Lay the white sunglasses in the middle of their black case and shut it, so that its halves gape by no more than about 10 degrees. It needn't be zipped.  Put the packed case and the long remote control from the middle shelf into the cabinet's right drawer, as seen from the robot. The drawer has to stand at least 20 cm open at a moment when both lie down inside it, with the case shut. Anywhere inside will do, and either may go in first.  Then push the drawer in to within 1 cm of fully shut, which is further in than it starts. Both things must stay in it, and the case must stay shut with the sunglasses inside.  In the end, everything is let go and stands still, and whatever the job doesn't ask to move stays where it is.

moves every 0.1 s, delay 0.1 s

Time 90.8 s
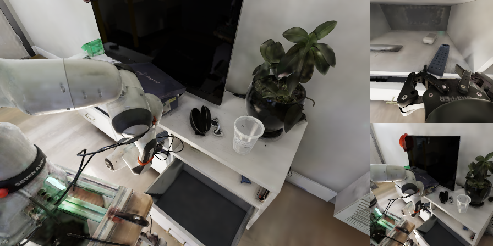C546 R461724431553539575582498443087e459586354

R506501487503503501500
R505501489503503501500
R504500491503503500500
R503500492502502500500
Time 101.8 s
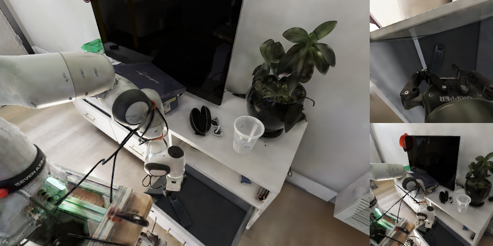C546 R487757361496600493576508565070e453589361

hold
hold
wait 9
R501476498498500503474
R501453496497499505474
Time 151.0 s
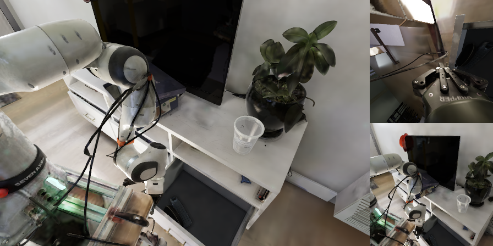C546 R462735329486589457556543571000e452569372

R528512531511499497500
R535512540514499494500
R542513549517499492500
R546513554520499491500
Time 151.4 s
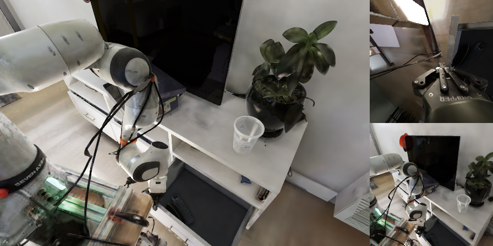C546 R465736333487592463556538573000e454568370

R548512556521499491500
R540512547517499492500
R539511545517499492500
R539510544517498492500
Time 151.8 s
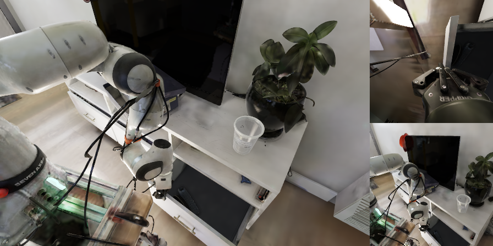C546 R474736346495598478559520578000e459567365

R533510536514498493500
R535510538515498492500
R537511541516498491500
R533511536514498492500
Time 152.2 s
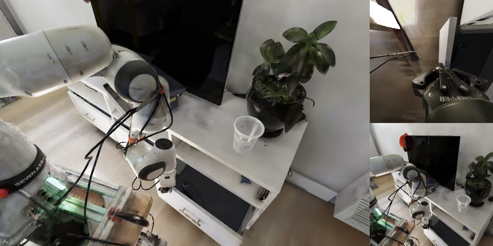C546 R481736355500600491560507580000e462568360

R536511539516498491500
R539510542517499491500
R535510536514499491500
R537510539515499491500
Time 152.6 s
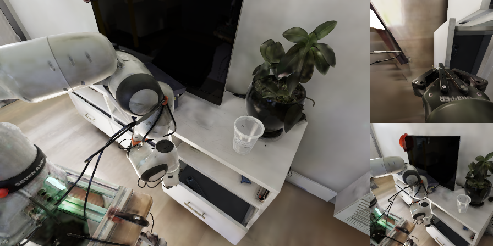C546 R488737366507600507560490580000e466571353

R537510540515499490500
R534509535513499491500
R532509533512499492500
R530508529510499492500
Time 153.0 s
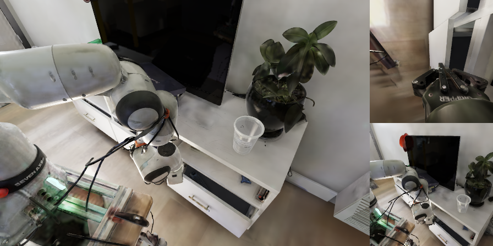C546 R495737375513597519559477578000e468575347

R525508523507499493500
R524507520506499494500
R522506518504499494500
R521506516504499495500
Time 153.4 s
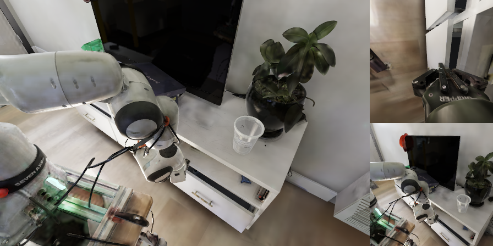C546 R499737381516595525558470576000e468578344

R518506513503499495500
R518506512503499495500
R517505511503499496500
R518505512503499496500
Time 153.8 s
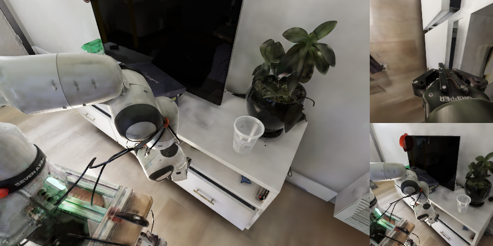C546 R501737383518595527558468575000e467579344

R518505512503499495500
R518505512503499496500
R516505510503499496500
R514505507502499496500
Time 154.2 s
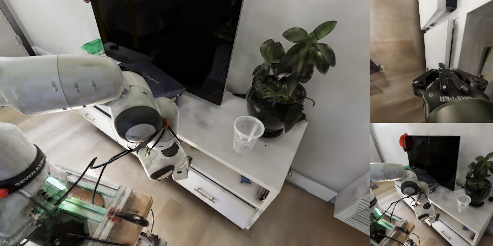C546 R503737386519594528557466575000e467580344

R513505505502499497500
R512505504501499497500
R512505503501499497500
R511505503501499497500
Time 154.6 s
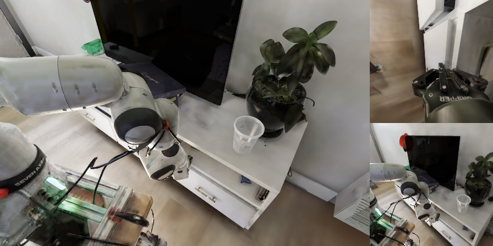C546 R503737386519594529557465575000e467581343

R510504502
R507503501
R504501500
R503500501
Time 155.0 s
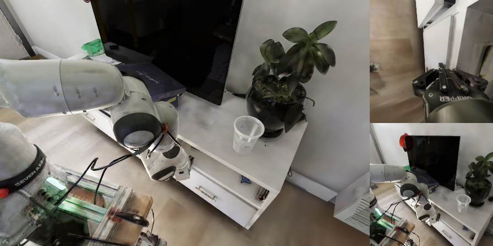C546 R505739387521593530555463575000e466583342

R502498502
R501498502
R501497502
R501497502
R501498502
R501498502
R501497502
R501498502
R501498502
R493492491
R485487480
R477480470498500502540
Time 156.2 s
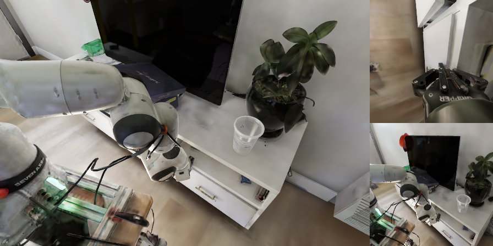C546 R506739387521593530555463575000e466584342

R469475460495500504540
R463471452492500507540
R460467448490500509540
R459465446489500510540
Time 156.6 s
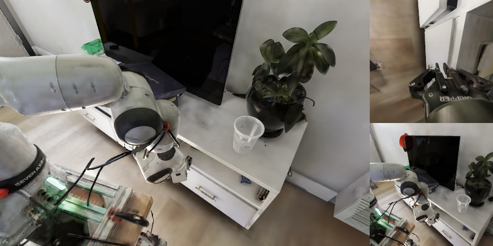C546 R502734382522593530555463575024e469578342

R459463445488501510540
R465471454490501508540
R471479464492501506540
R477488472493501505534
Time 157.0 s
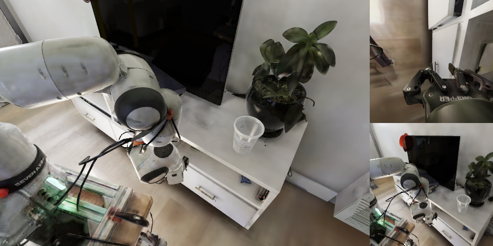C546 R496726373517595525556470577057e472567342

R481493477494501504526
R484497478495501503517
R485498479495501503509
R487498482496501503500
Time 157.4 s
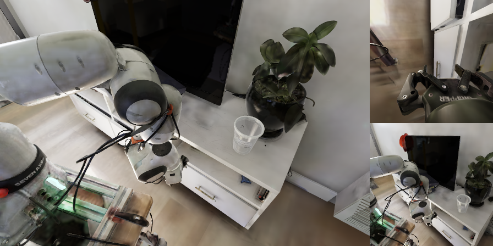C546 R494724371516596522557473578087e472564343

R490498488497501502500
R494498494
R497499499
hold
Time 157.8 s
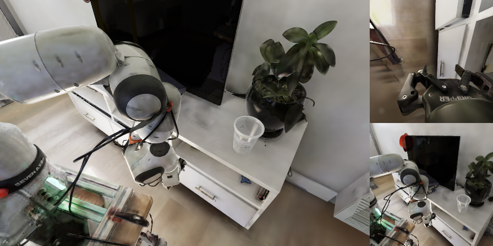C546 R491723366514597519557476578087e472562344

R501501502
R501502501
R501502500
R501502500
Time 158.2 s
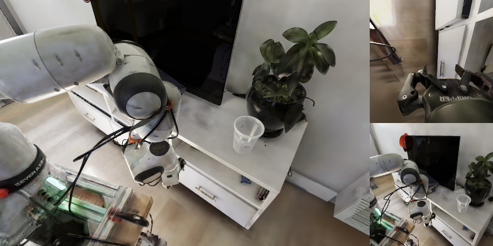C546 R491723367514597519557476578087e472562344

R501502500
R501502500
R501502501
R501502501
R501502501
R501502501
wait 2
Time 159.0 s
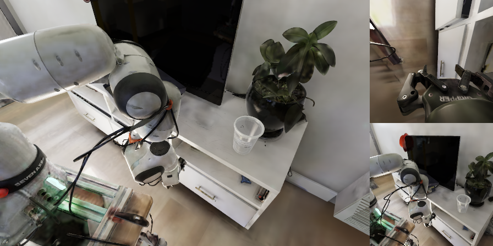C546 R491723367514597519558477578087e472562344

hold
hold
hold
hold
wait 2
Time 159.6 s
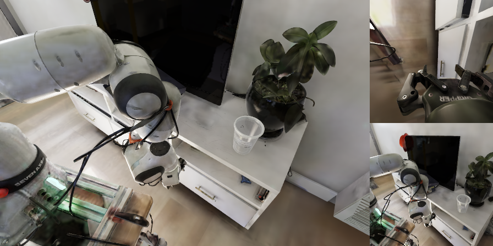C546 R491723367514597519558477578087e472562344

done
